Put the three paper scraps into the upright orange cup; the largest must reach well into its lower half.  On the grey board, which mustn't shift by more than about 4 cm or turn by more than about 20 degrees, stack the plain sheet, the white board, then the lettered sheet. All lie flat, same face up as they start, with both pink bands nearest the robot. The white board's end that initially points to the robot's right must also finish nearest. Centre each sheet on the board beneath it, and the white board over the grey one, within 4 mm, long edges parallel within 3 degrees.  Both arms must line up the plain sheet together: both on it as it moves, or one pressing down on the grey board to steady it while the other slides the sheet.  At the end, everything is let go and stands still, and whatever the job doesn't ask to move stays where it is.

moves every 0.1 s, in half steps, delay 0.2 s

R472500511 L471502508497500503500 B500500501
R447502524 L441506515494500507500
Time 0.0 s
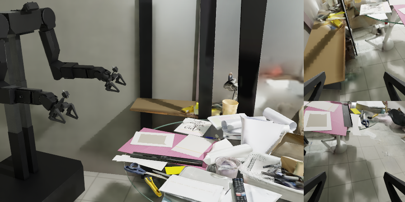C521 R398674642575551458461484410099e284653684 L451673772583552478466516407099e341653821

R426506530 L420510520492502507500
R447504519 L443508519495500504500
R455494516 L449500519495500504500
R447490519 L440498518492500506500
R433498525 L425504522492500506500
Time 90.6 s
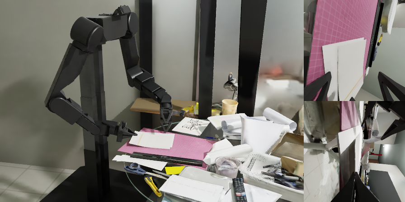C521 R479703660597517484517401497000e385647632 L517695666497553415498415447080e479650771

L499508498
L499506498
L499504498
hold
hold
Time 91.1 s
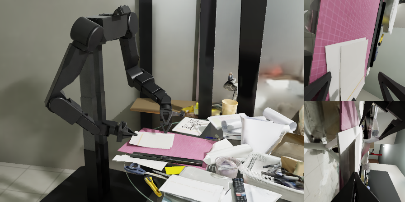C521 R479703660597517484517401497000e385647632 L517696666497553415499415447080e479650770

hold
hold
hold
L501500497
L502502499
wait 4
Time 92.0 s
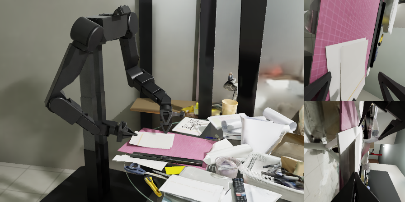C521 R479703660597517484517401497000e385647632 L517697666497552415499415448080e479650770

hold
L502502499
hold
hold
hold
hold
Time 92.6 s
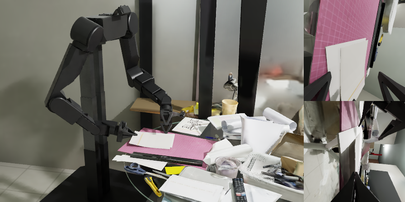C521 R479703660597517484517401497000e385647632 L517697666497552415498415448080e479650770

hold
L498504501
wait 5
R502500504
R504500509
R506500515
R505500517500498500500
R505502517
R504502516
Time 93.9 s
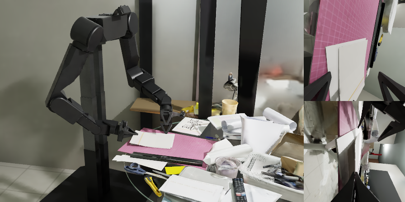C521 R480702662597517483516401496000e385648633 L517697666497552415498415448080e479650770

R505502517500496500500
R505500517
R501502513
R500502511
R497502508
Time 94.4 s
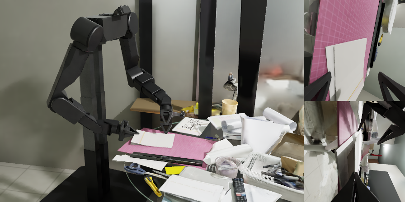C521 R481702663597517483516401497000e386648634 L517697666497552415498415448080e479650770

R499500507
R499500507
R499500507
R498500505
hold
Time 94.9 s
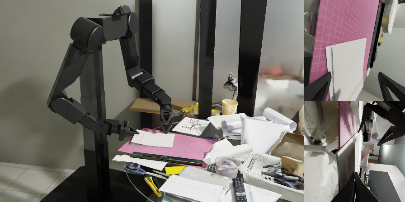C521 R481702664597517484516401497000e387648635 L517697666497552415498415448080e479650770

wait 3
L498500501
L498498501
L499494503
L500488504
L500478504
L500466504
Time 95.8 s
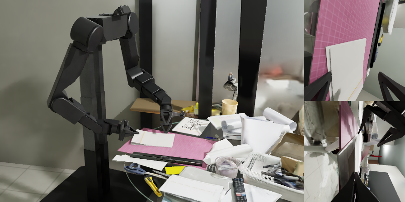C521 R481703665597517485517401497000e387648635 L517697666497553415499415447080e479650770

L498468490
R499500503 L497474482
L497484482
L497482477
L498480475
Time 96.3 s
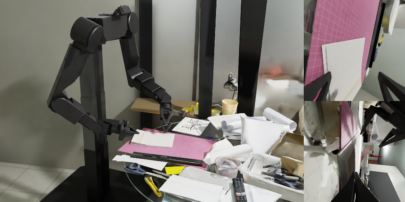C521 R481703665597517485516401497000e387648635 L517695665497554416500416446080e479650770

R500500504 L499484477
R500500504 L500486478
R500500504 L500488478
L501490482
L500490489
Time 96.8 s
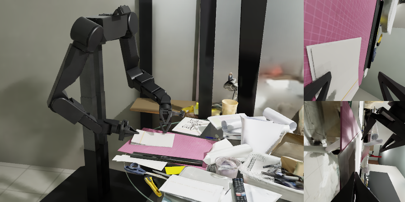C521 R481703665597517485517401497000e387649635 L516694661497553415499415447080e479651767

L500490494
L500490496
L500488496
L501490497
L500488496
L501490497
L501492497
L501492497
L501492497
L501494497
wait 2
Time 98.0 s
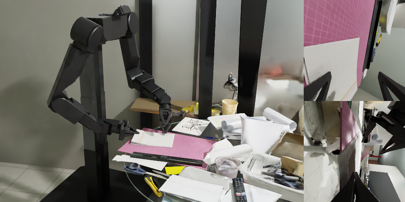C521 R481703665597517485517401497000e387649635 L516693659497553415499415447080e480651766

hold
R501500502
R501500502498498501500
R502500504
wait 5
L501500502500500500521
L500500500500500500521
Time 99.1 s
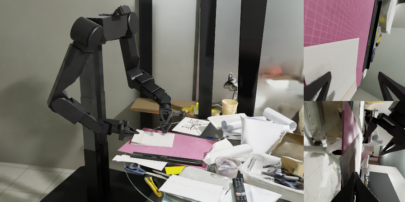C521 R481703666597517485517402498000e387649635 L516693659497553415499415447080e480651766

L500502500500500500512
L500504500
L500508500
L501510502
L499512503
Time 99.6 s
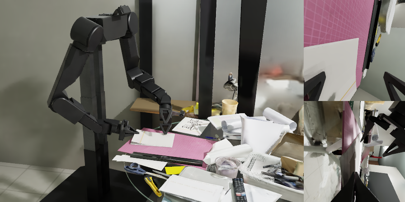C521 R481703666597517485517402498000e387649635 L516693659497552415498415448099e480651766

L499514503
L499512503
L498510501
L498508501
L498508501
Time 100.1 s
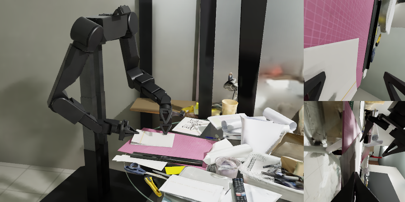C521 R481703666597517485517402498000e387649635 L516693659497552415498415448099e480651765

L498506501
L499504503
L499504503
L498504501
L498504501
hold
L500502500
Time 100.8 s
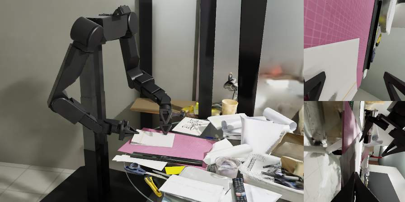C521 R481703666597517485517402498000e387649635 L516694659497552415498415448099e480651765

R499498498 L499502498
L498502496
R501498497 L498500496
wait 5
L499498498
L497496499
L499492498
L497492499
R499500498 L497492499
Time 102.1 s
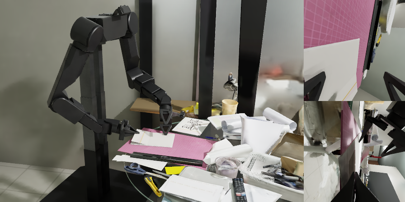C521 R481703666597517485517401498000e387649635 L516694659497553415499415447099e480651765

L497492499
L497492499
L497492499
L497494499
L498496501
L500496500
hold
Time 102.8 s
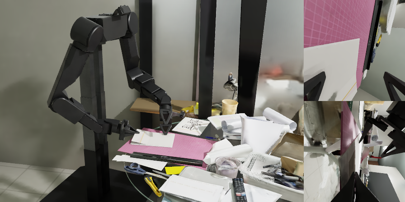C521 R481703666598517486517401498000e387649635 L516694658497553415499415447099e480651765

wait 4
R498500496
R500500496
R500500494
R499500492500502500500
R500500494
